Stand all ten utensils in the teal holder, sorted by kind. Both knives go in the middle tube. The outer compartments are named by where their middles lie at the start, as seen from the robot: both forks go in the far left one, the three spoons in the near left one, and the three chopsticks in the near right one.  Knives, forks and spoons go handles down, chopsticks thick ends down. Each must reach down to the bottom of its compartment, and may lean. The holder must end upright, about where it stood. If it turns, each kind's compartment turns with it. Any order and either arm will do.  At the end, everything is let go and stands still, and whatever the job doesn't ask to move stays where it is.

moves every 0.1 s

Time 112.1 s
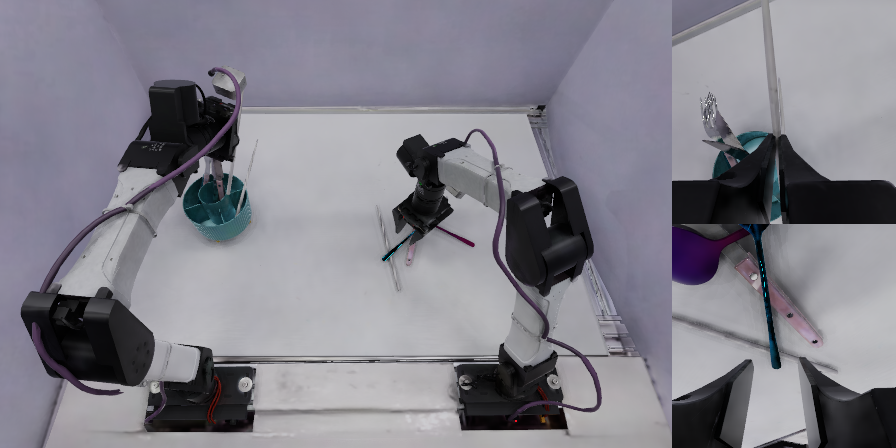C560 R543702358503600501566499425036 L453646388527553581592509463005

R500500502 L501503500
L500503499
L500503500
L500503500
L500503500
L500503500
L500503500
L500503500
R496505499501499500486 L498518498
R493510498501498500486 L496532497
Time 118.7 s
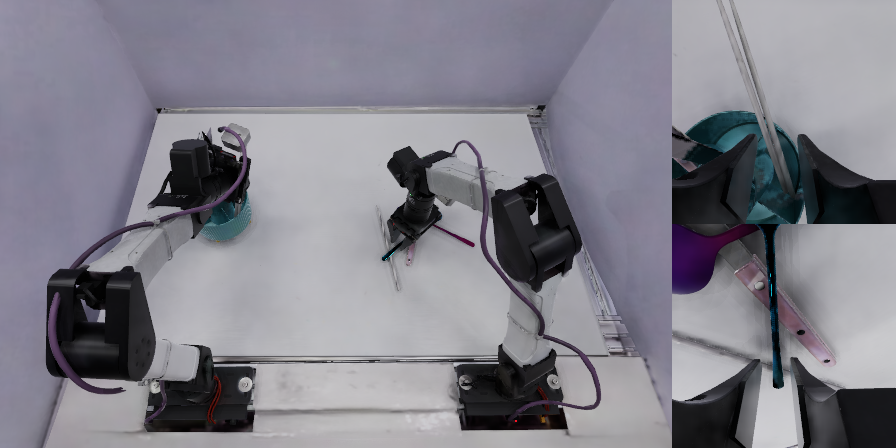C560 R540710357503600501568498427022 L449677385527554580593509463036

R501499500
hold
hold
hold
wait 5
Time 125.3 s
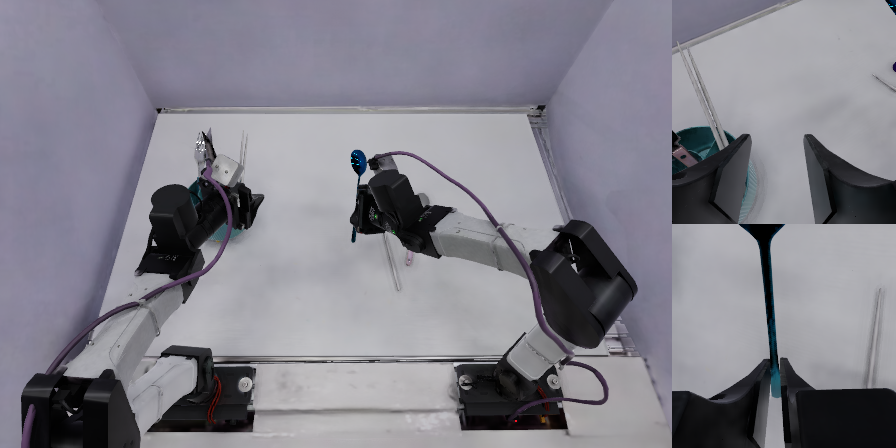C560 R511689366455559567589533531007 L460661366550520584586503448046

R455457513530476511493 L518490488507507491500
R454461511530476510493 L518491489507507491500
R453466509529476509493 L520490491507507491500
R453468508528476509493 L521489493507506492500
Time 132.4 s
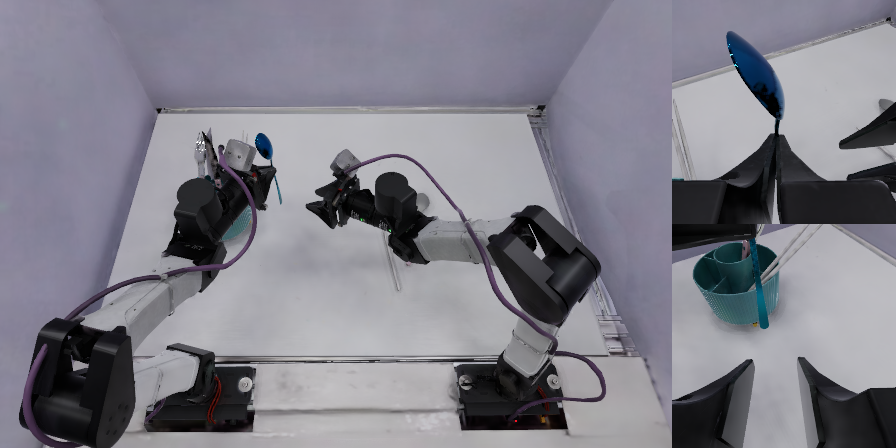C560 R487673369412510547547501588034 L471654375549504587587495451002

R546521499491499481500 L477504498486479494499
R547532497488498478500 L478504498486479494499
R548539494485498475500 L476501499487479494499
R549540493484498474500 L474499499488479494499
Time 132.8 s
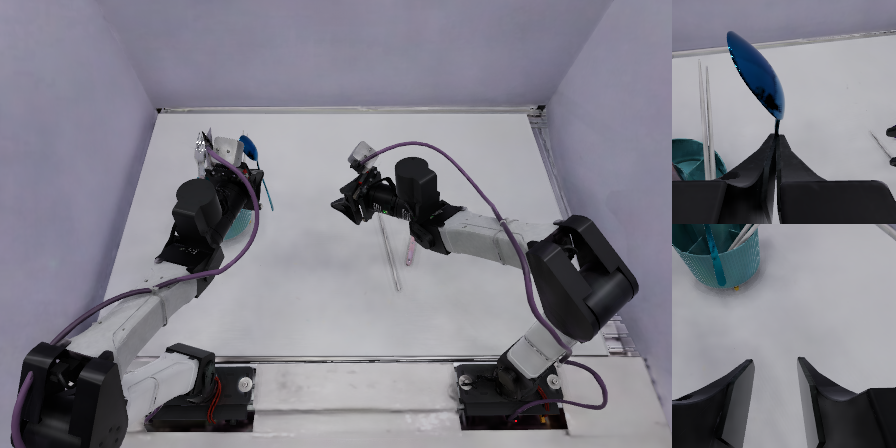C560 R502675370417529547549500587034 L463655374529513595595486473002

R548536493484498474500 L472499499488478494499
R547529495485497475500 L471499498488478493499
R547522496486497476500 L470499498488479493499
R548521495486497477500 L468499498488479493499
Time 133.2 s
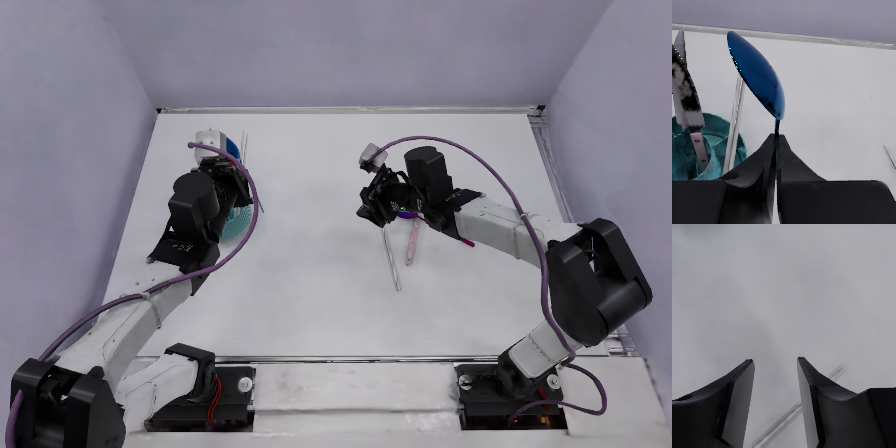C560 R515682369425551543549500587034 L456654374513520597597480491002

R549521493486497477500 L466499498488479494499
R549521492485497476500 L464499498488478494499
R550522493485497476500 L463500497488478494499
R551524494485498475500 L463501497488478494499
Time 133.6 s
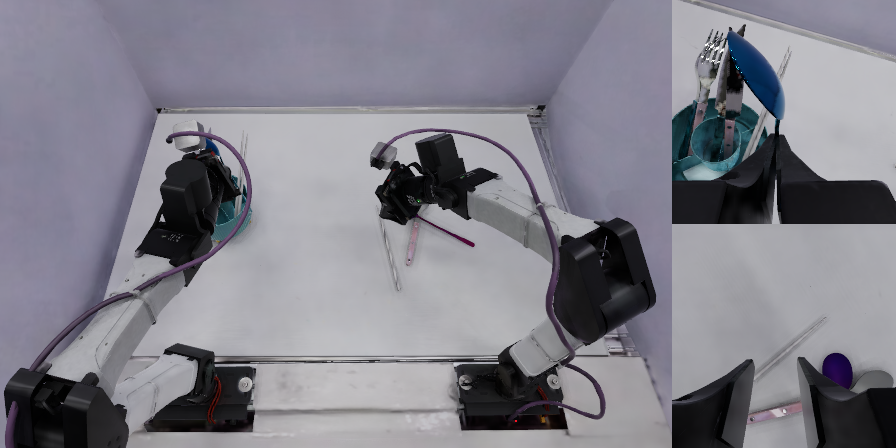C560 R529685369438570535549499587034 L445652374494529596595474514002

R553530494483498474500 L462503497487478494499
R555534492482499473500 L462505497487478494499
R555532491482499474500 L463506496486478494499
R556529491483499474500 L463506495486478494499
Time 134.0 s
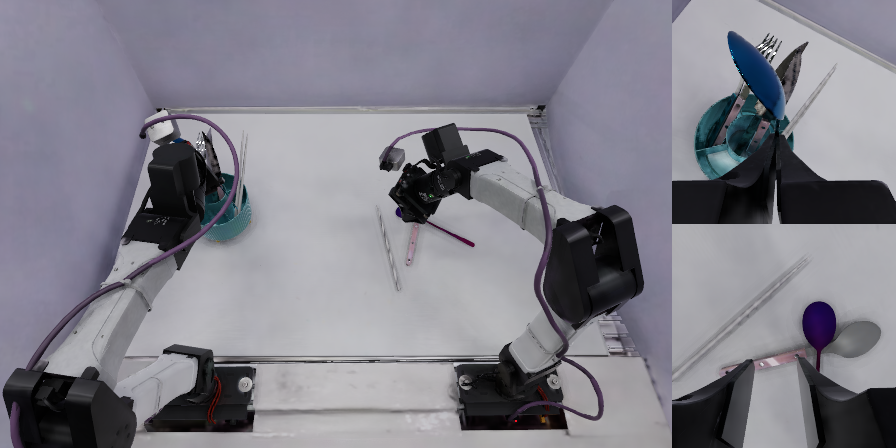C560 R543691369455585526549499587034 L435651374477538590589471535002

R555527491483499475500 L463505495486478494499
R555526492483499475500 L462505495486478494499
R553525492484499476500 L464506494487480495499
R548522491485499479500 L468507494488482495499
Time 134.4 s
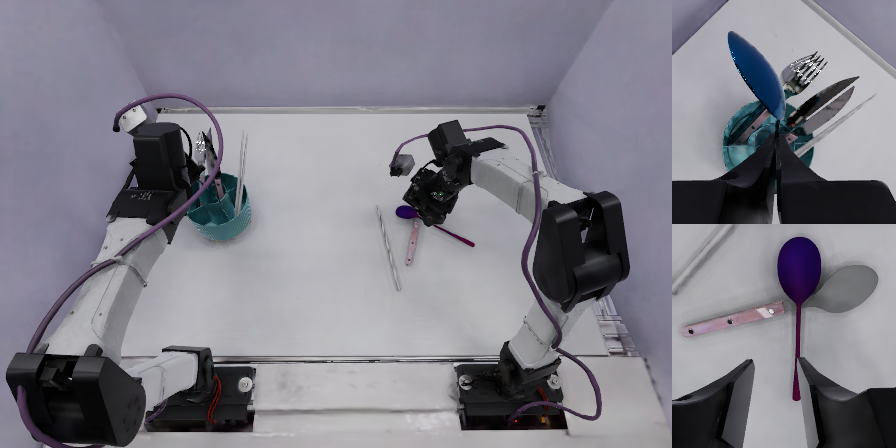C560 R555695369471594518549499587034 L425651375464546581580470553002

R542518491486499482500 L473507493489485496499
R530513492489499487500 L482506493491489497499
R526512493490499489500 L485505494492491498499
R523511493491499490500 L487504494493492498499
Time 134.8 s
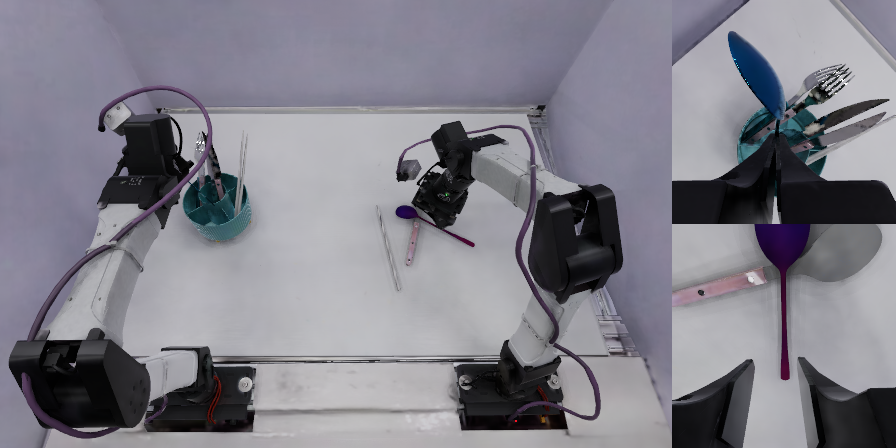C560 R564698368484598511548498588034 L418652374456553572572472564002

R522511495491499491500 L486502495494492498499
R521511495491500491500 L486502496494492499499
R520511495491500492500 L488502495494492499499
R519511494491500493500 L489502496495493499499
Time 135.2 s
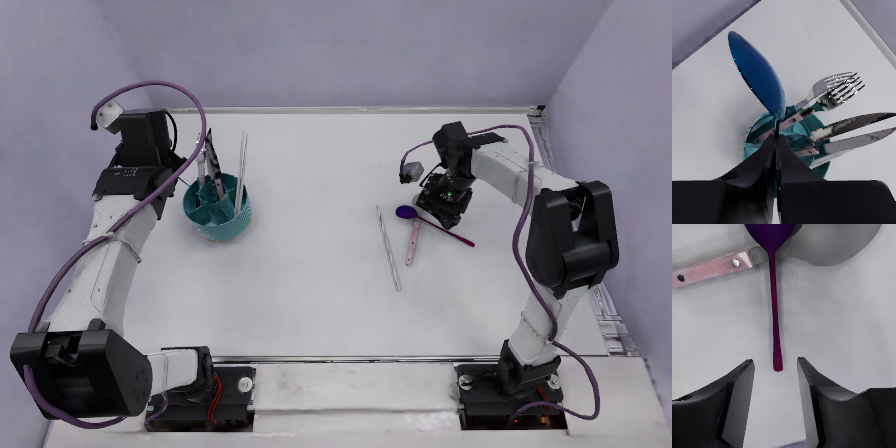C560 R567699368489599509548497588034 L415651374454556569568472568002

R518510494491500493500 L489502496495493499499
R518510494491500493500 L488502495495493499499
R514509494492500494500 L491501496495495500499
R512508494493500496500 L494501496496496500499
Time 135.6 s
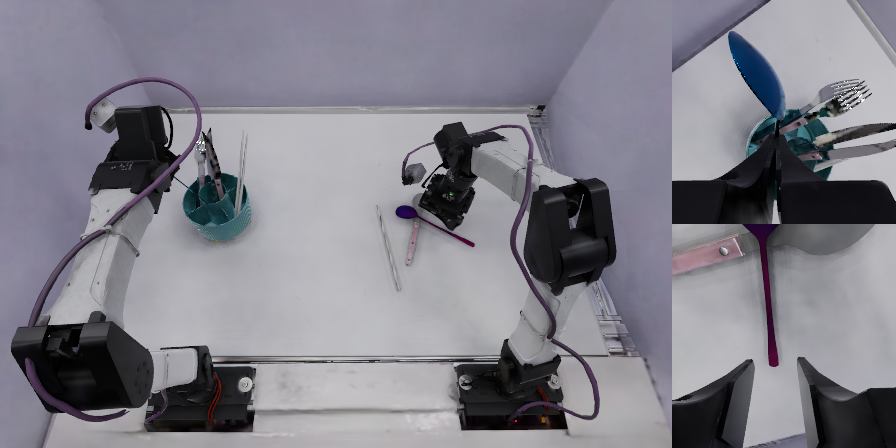C560 R570700369493600507548497588034 L413652374452558566565473571002

R510507494493500497500 L496502496496497500499
R509507494493500497500 L496502496497497500499
R508507494493500497500 L496501496497497501499
R507507494493500497500 L496501497497497501499
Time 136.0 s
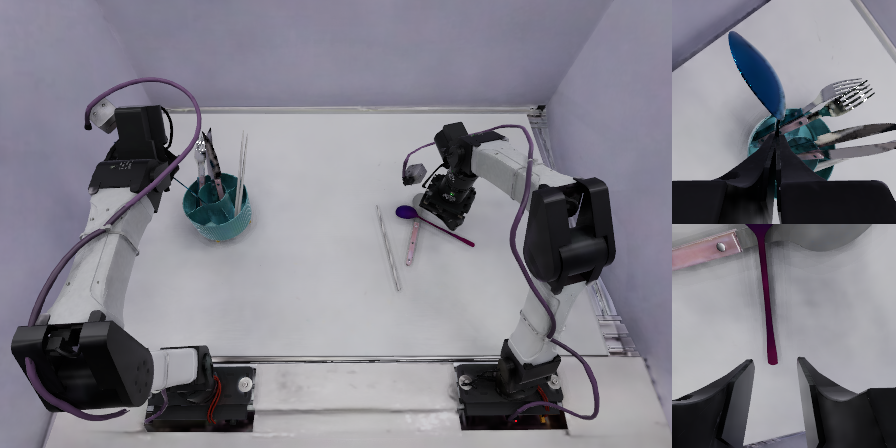C560 R571701368494600505548498588034 L413652374451559565564474572002

R507507494494500498500 L496501497498498501499
R505504494496500498500 L498501498
R503501496 L499501498
hold
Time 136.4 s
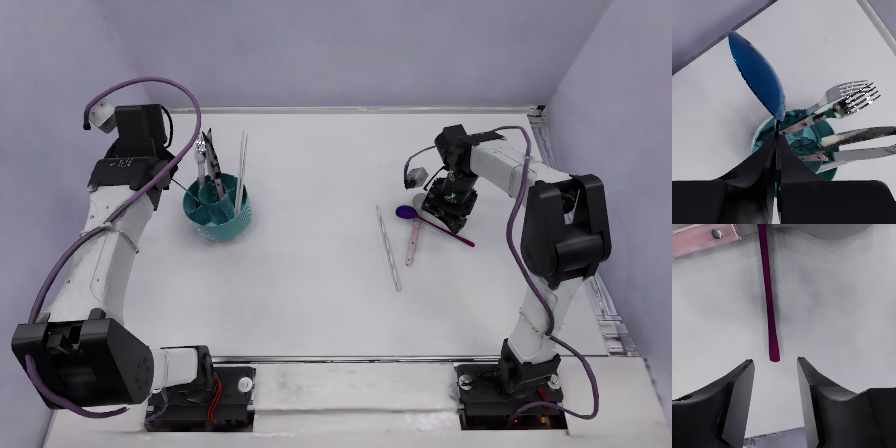C560 R572702367496600501548501588034 L412652373450559563563475574002

hold
hold
hold
R499504500 L502500495500493500499
R499508500 L504500490500485500499
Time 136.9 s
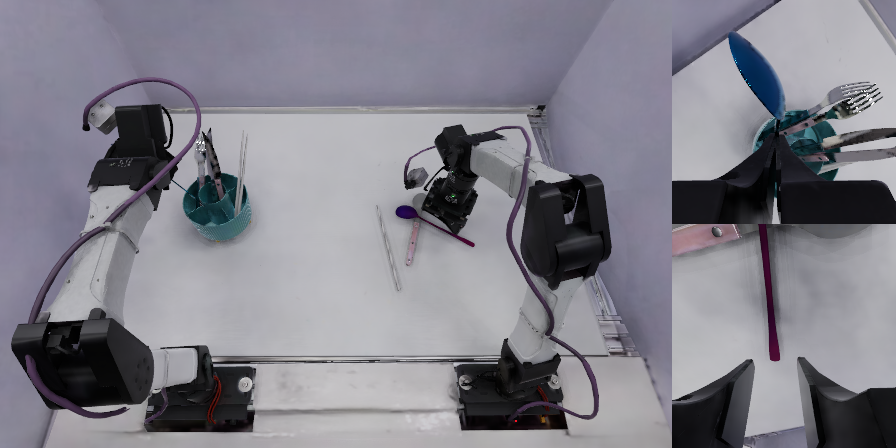C560 R572702367496600501548501588034 L412652372448559561560475576002

R499511500 L505508487500481500499
R499515499 L508517487500481500499
R500519498 L505530489499486500499
R500522496 L502541490499490500499
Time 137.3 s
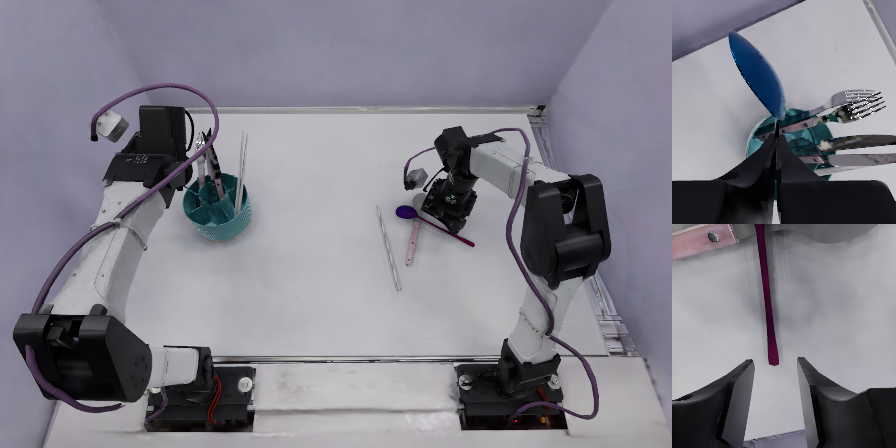C560 R572704367496600501548501588034 L414654370440559554549474583002

R500522497 L502551492497494501499
R500522498 L504551496499497501499
R500520499 L506542502
R500519499 L506535504503500501499
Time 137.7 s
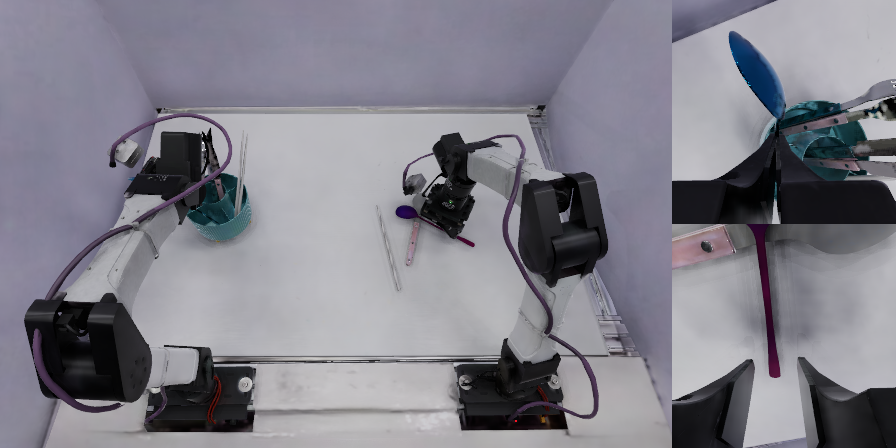C560 R573708367496600501548501588034 L415669367438561549546477586002

R500517498 L505530505503500501499
R500514498 L504521504
R500512497 L504519503
R500512497 L504517502
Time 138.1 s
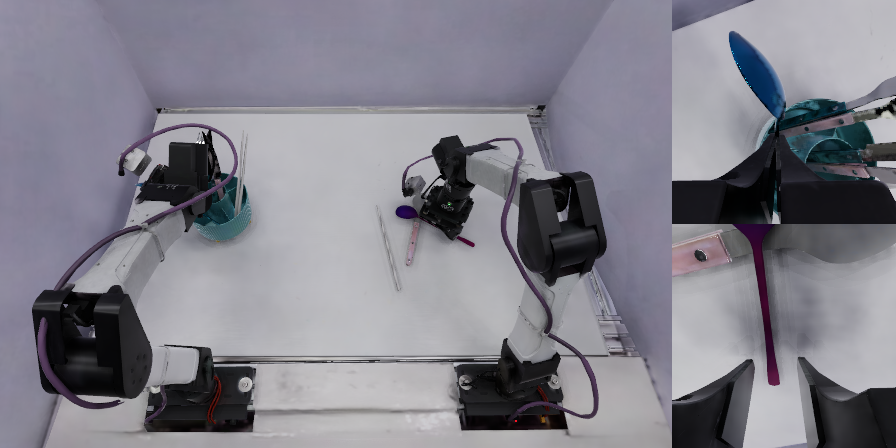C560 R572710367496600502548500588034 L415674368438560550545475586002

R500512497 L504519500
R500512497 L504520499
R500512496 L504519498
R500511496 L503516498
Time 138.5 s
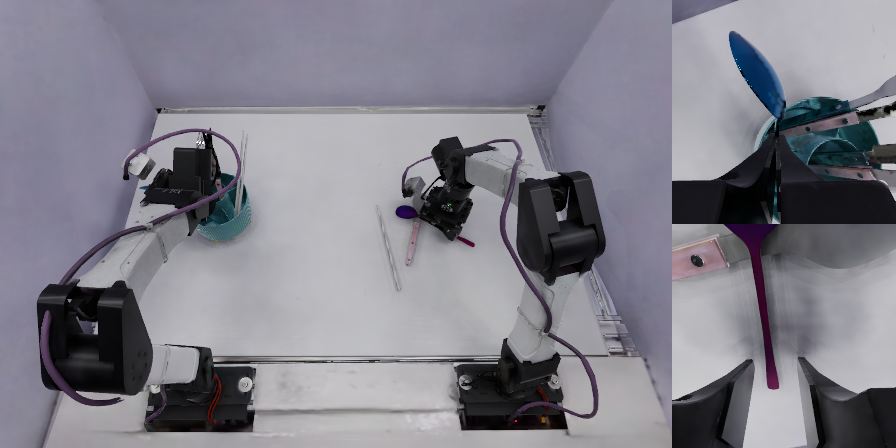C560 R572711367496600502548500588034 L416677369437559551545475586002

R501511496 L503516498
R501511496 L503517498
R501511496 L503517497
R500510495 L503514497
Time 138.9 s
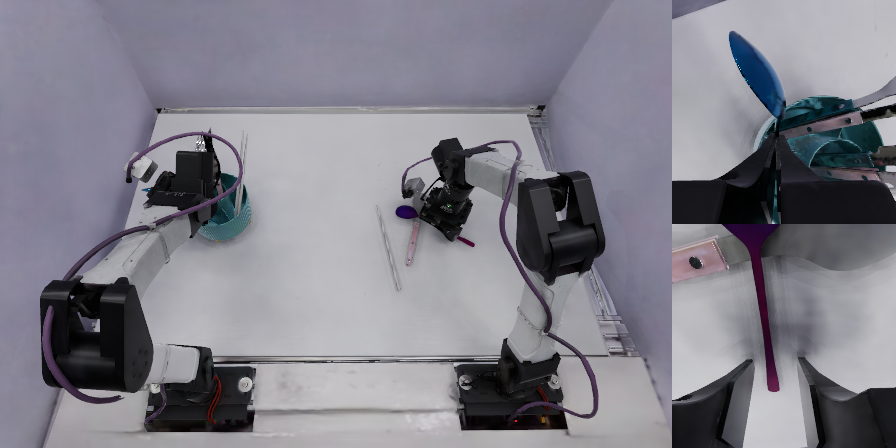C560 R572712367496600502548500588034 L416679369437559551545474585002

R500509496 L503511497
R500509496 L503510497
R501509496 L503510497
R501508496 L502510496
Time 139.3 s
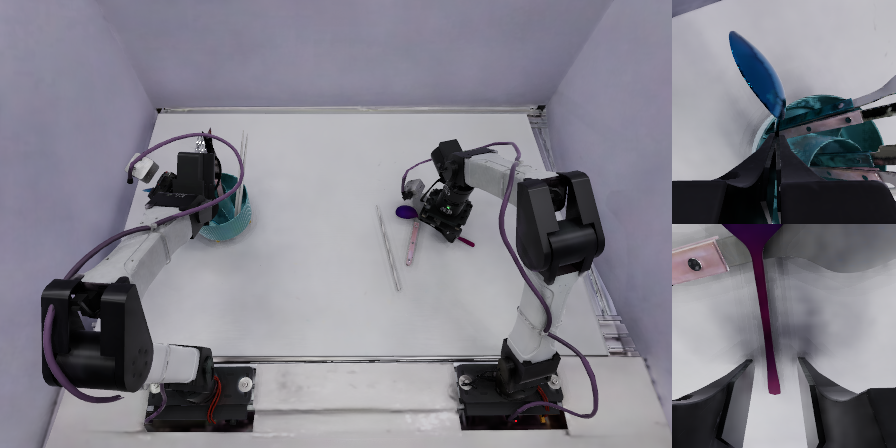C560 R573713367496600502548500588034 L416679369437559551545474585002

R500505497 L502509496
R500505496 L501505498
R500505496
R501505496
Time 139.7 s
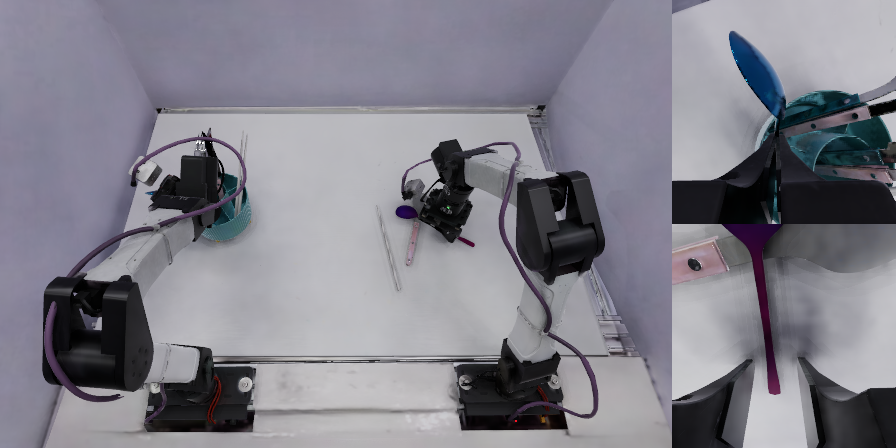C560 R573713367496600502548500588034 L417681368437559551546475585002

R501505496
R501505496
R500505496
R500505496
R500505496
R501505496
R501506496498500500465 L500501499499500500540
R501505496499500500465 L500501499499500500540
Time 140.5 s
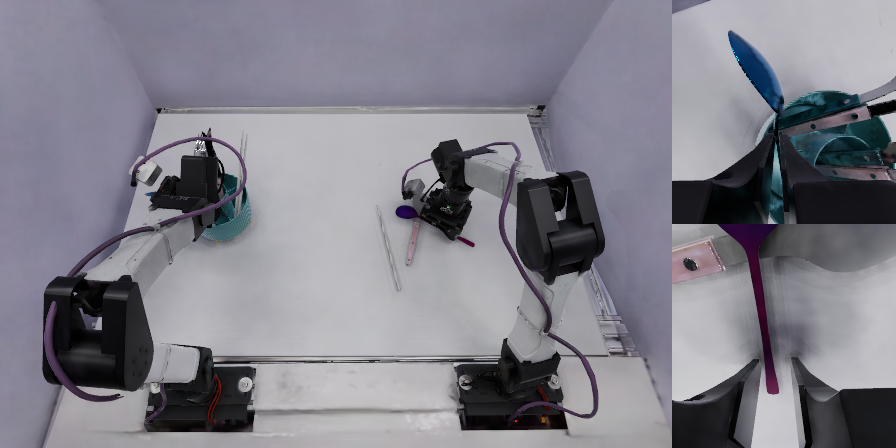C560 R573713367497600503548499588015 L417681368437559551546475585023

R500505496499500500476 L500501499499500500538
R499505495498500501493 L500500499500500500507
R499505494498500501493
R500505494498500501493
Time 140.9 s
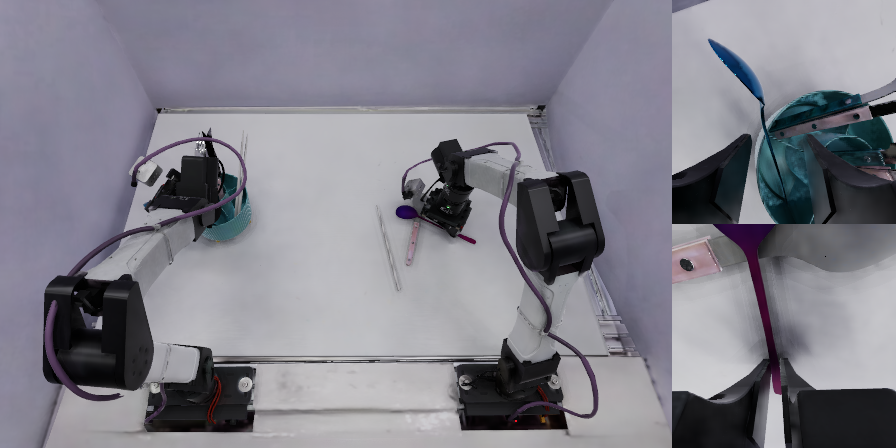C560 R573713367497600503548499588007 L417682368437559551546476586045

R499505494
R499505494
R499505494
R499505494
R500505494
R499505494
R497491494 L505489497501501500500
R495477494498500502493 L510479494501502500500
R485467496501500507493 L517471492503508502500
R475458497503500511493 L521466493506512503500
R461453504509500516493 L522468496508516505500
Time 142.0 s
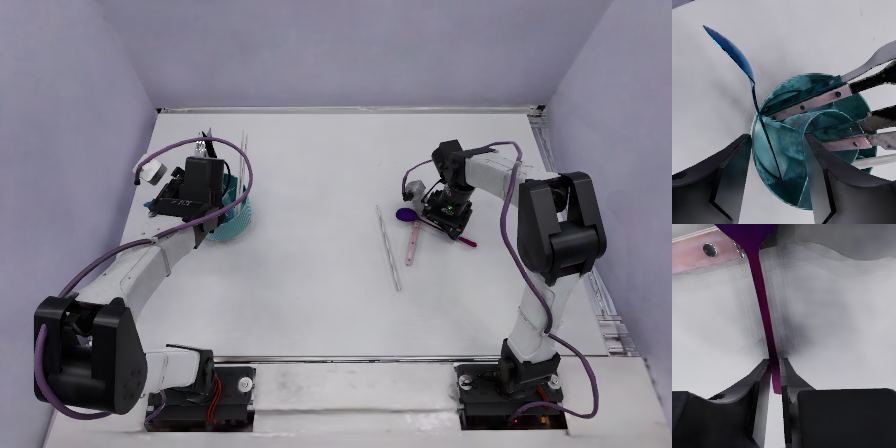C560 R572710365495600500548503588007 L423675366441556558552472581045

R450451508513500520493 L521478496507519506500
R443454509514501523493 L520488498506520508500
R442459509514502525493 L521489502507522508500
R442463509514502526493 L524486506509524507500
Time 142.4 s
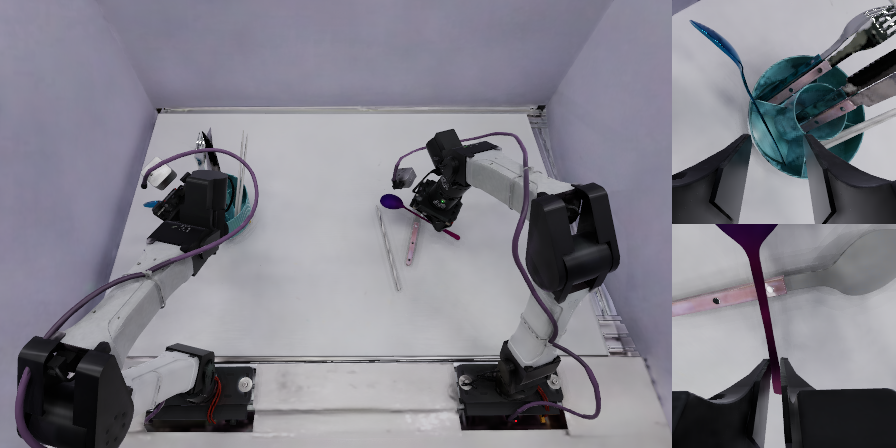C560 R559701366479597510546501589007 L427673363447549569566473570045

R442465507513502526493 L526484508510525506500
R441465507513501527493 L528482509511526505500
R440463508514501528493 L529482510511527505500
R440461508515501529493 L530483509511527505500
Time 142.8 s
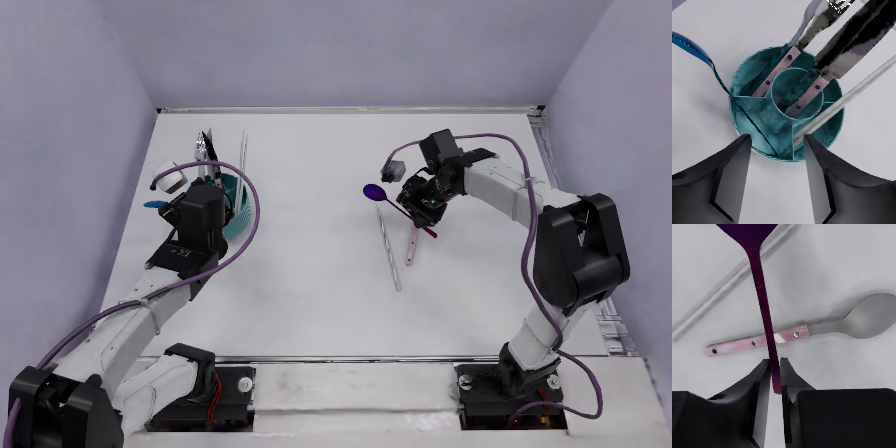C560 R548698366464592517547502588007 L432671362458542580578472555045

R440459509516501529493 L531482509511528506500
R438457510516501530493 L532481508512528506500
R437455511516500530493 L532480508512529506500
R438453512516500530493 L532480507512529506500
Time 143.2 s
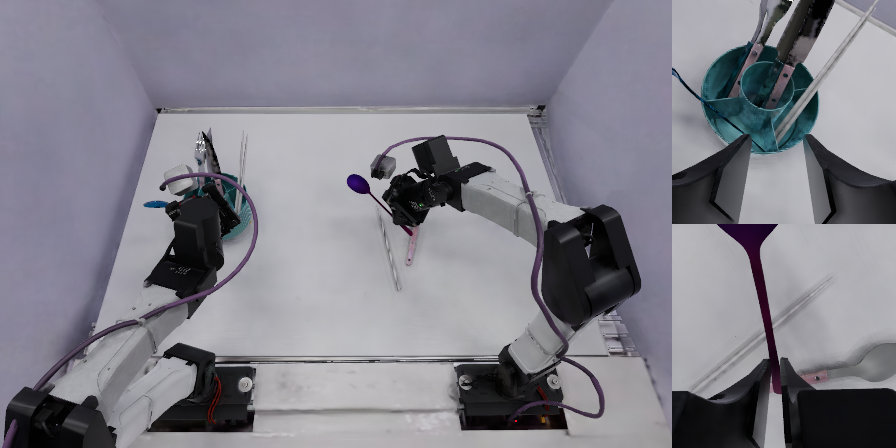C560 R535694367447580527548502588007 L438670362474535590589473536045

R438452512517500530493 L533479506513529506500
R439450511517500531493 L532479505513529506500
R438448510518499531493 L531479504513528506500
R438446511518499531493 L531478504514528507500
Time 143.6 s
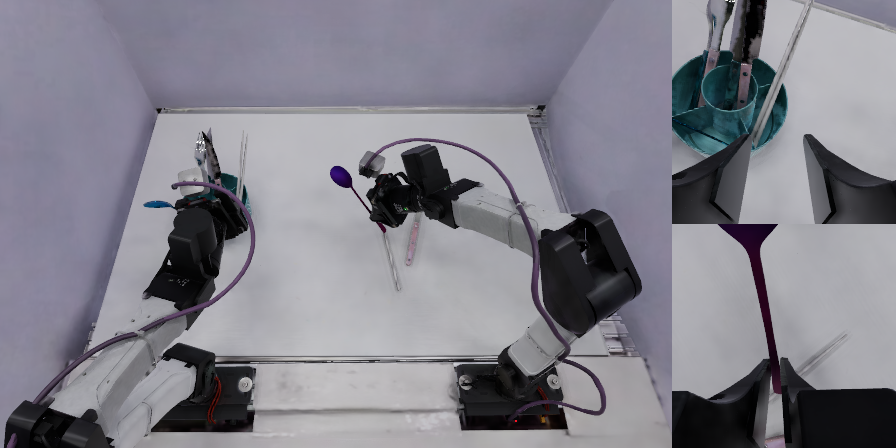C560 R519690368432564536548503588007 L446668362496527596596476511045

R438444511518499531493 L531478503514528507500
R438444511518499531493 L531478502515529507500
R439448510517499530493 L531477501515529507500
R439455510515499528493 L532475501516529506500
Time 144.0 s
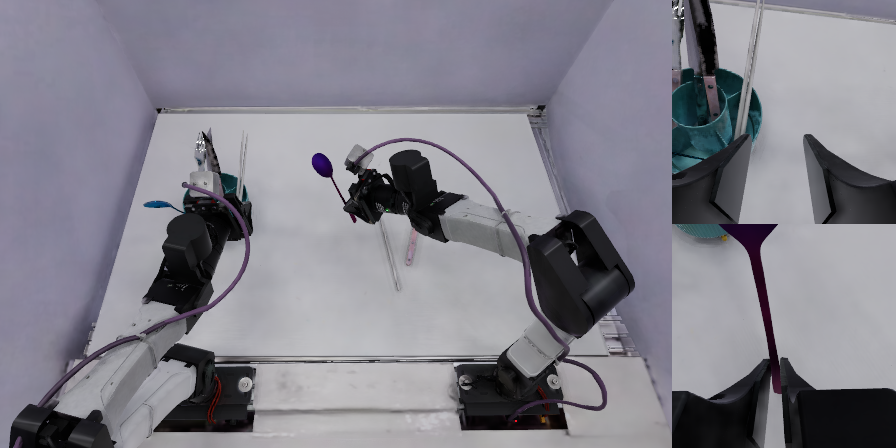C560 R504682370420543542547501588007 L452666362515520597597481489045

R441461509514499526493 L533475499516529506500
R443465509514500525493 L534475498516530507500
R444463510514501525493 L534478497515530507500
R447465511513501523493 L535479498515530507500
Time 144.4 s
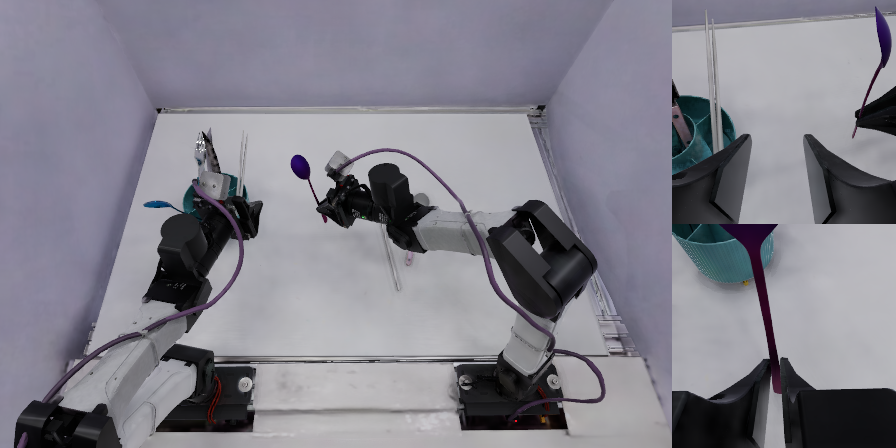C560 R489684370414529542545503589007 L459663362535513593593486466045

R451465512512502521493 L537479499515529507500
R460460513512502518493 L539478506515526507500
R468455513511502517493 L540475513515524506500
R478453510510501515493 L536472520515518504500
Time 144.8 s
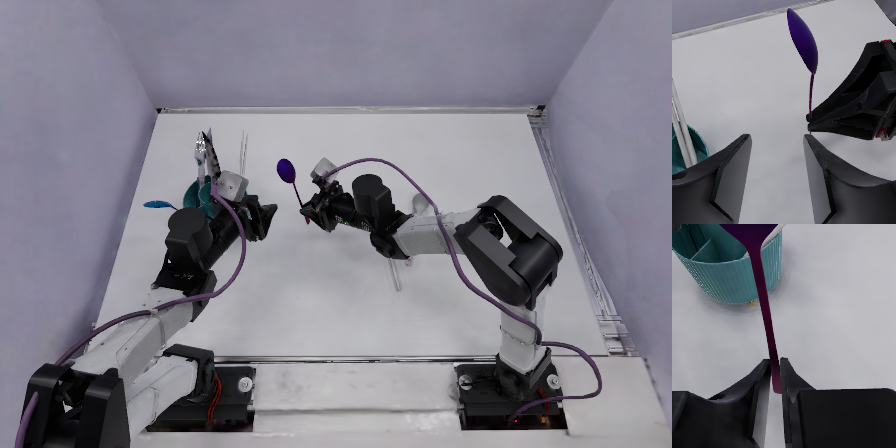C560 R481687371413522544545502589007 L466666363550514586587491451045

R483454509509501513493 L533465523515514501500
R486458507508500511493 L527463521515509500500
R486461506507500510493 L519465516514507500500
R486462505507500510493 L515467515513506500500
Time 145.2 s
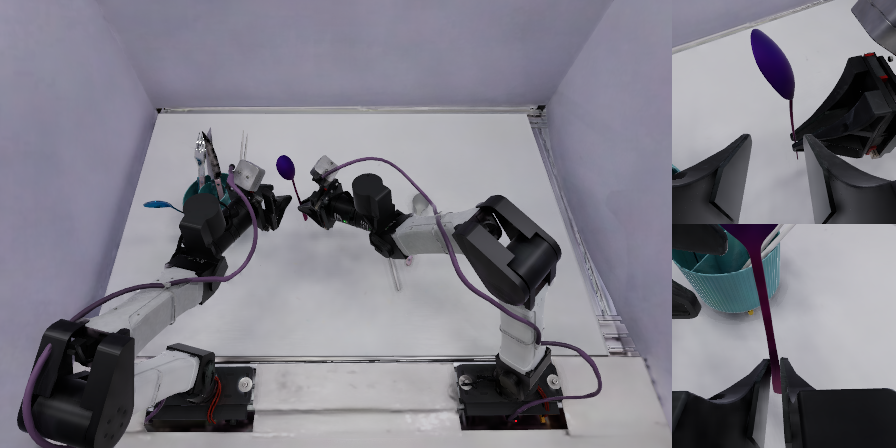C560 R480685372413519545546502589007 L474665368557512581582494443045

R486462505507500510493 L513470515512505500500
R488466504506500509493 L513472515511504499500
R492476502504500507493 L513474514511504499500
R497487501502500504493 L512473513511503499500
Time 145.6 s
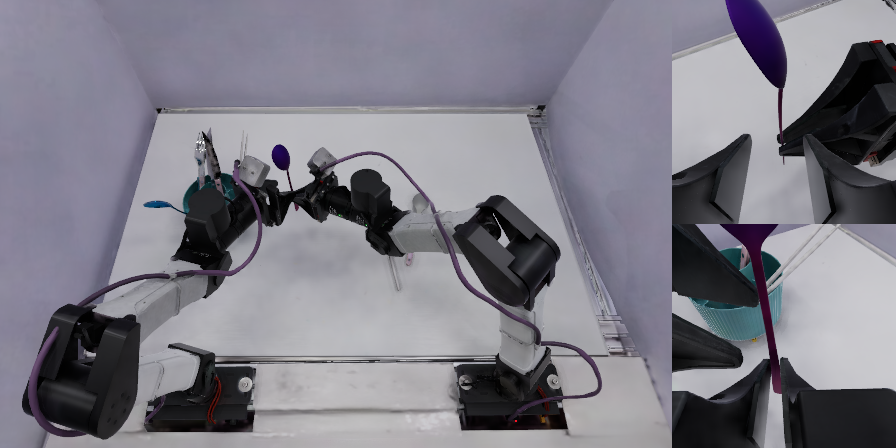C560 R477676373411509546546500589007 L476664371558511581582495442045

R500494501 L511472515510503499500
R501498500 L512471515510503499500
L510472513510503499500
L508474509510503499500
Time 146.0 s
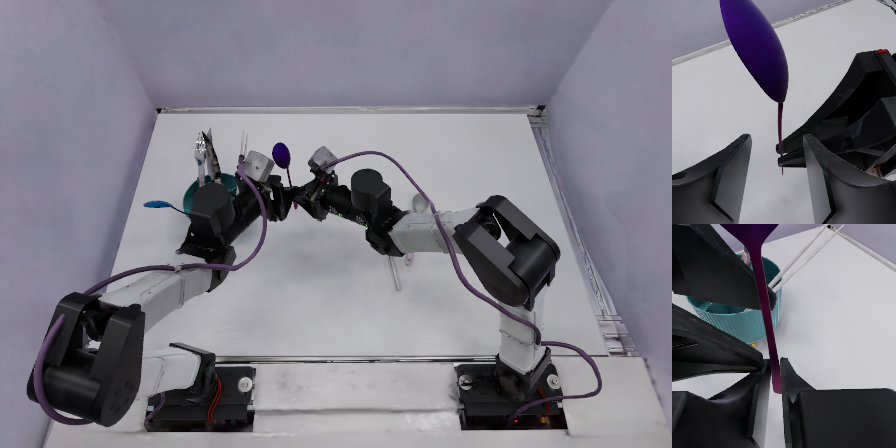C560 R476676373412508546546501589007 L478664373558510581582495442045

L506475507509503499500
L506475507509503499500
L506475506509503500500
L506475507509504500500
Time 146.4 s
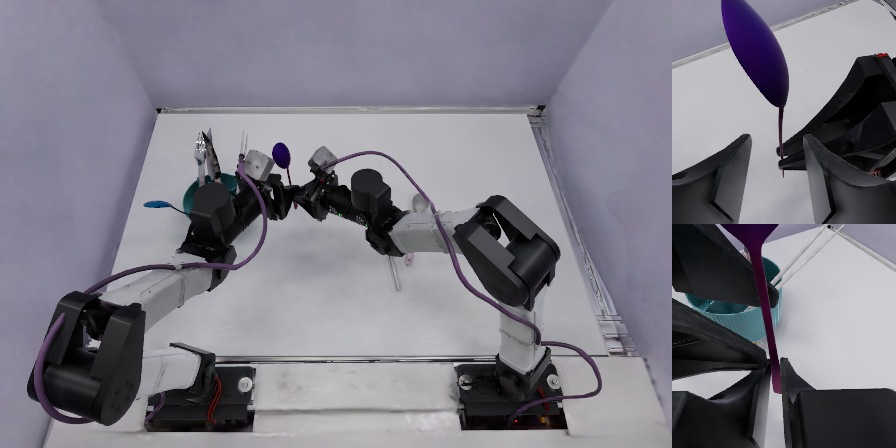C560 R476676373412508546546501589007 L478662374558509581582496442045

L506478505509503500500
L504485503506503500500
L503495500503503500500
L503500499
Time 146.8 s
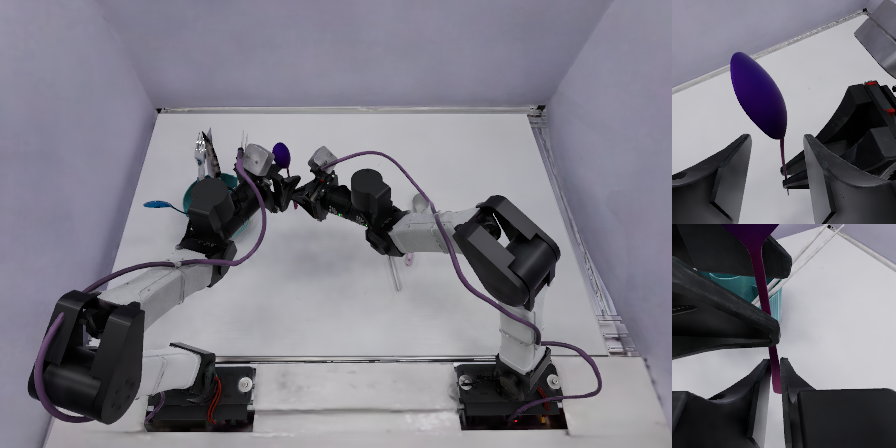C560 R476676373412508546546501589007 L479657375559503581581500441045

L502501499
hold
hold
hold
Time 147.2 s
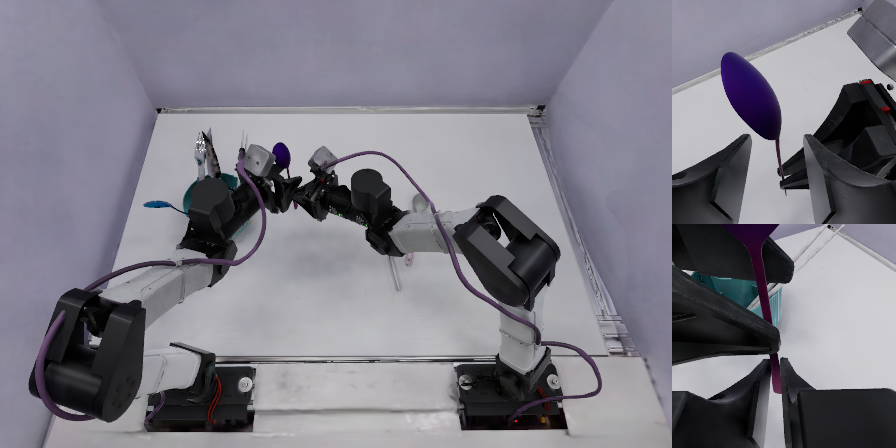C560 R476676373412508546546501589007 L479657375560503580580500440045

hold
L498500500499499500460
L498500500499499500460
L498500500499499500466
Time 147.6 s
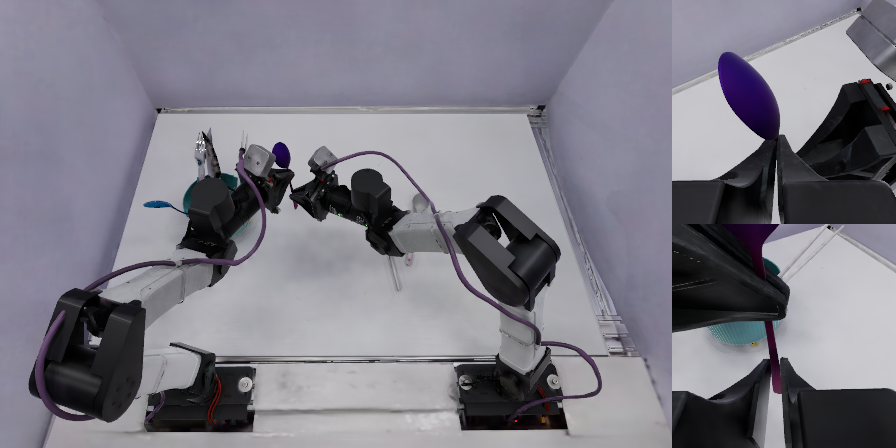C560 R476676373412508546546501589007 L480657375561503579579500439003

hold
L498501500
hold
hold
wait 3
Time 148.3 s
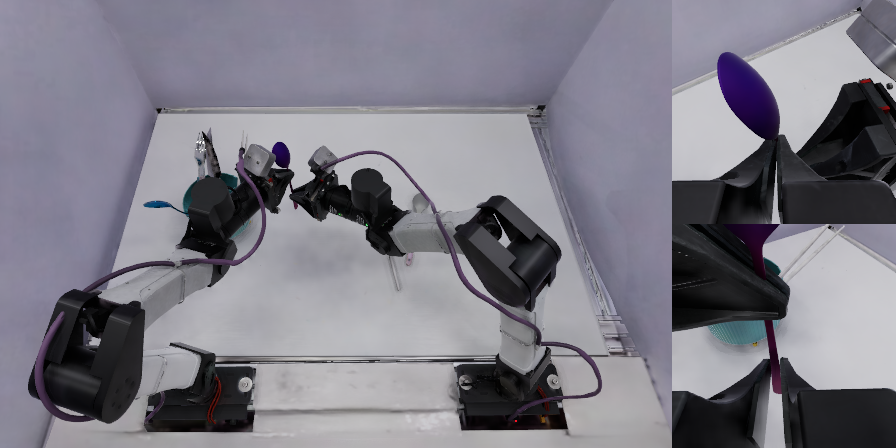C560 R476675373411508546546501589007 L480657375561503579579500439003

hold
hold
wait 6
R501501501499500499529
R501501501499500499529
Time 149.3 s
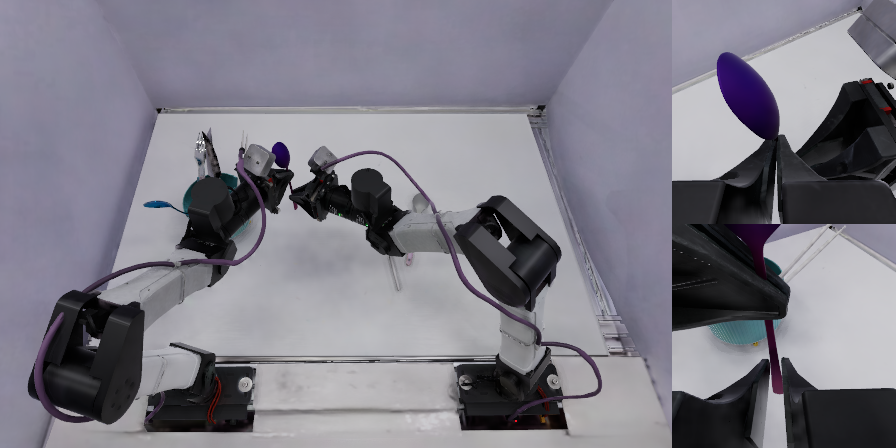C560 R476675373411508546546501589009 L479657375560503580580500440003

R501501500500500499526
hold
R501502500 L501498500
R500503500 L501498500
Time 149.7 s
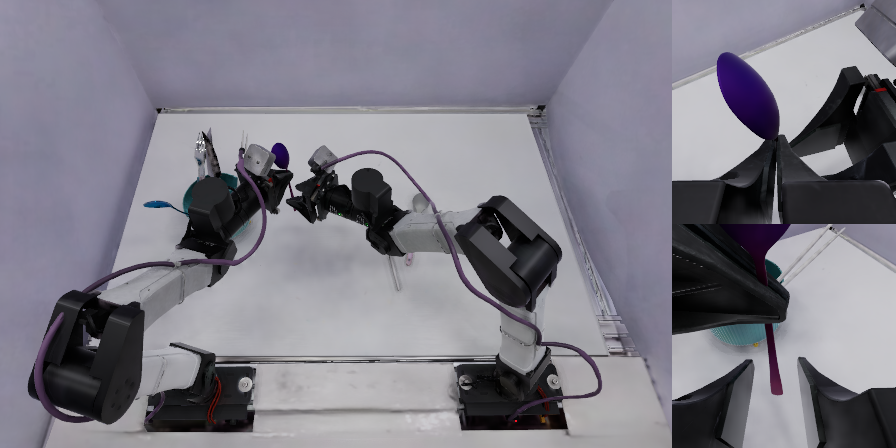C560 R476675373411508546546501589035 L479658375560505580580499440003

R500503501 L501498500
R513501495 L492495502500495499498
R525500489499501500500 L483492505499489498498
R536501484496503498500 L478491504498483497498
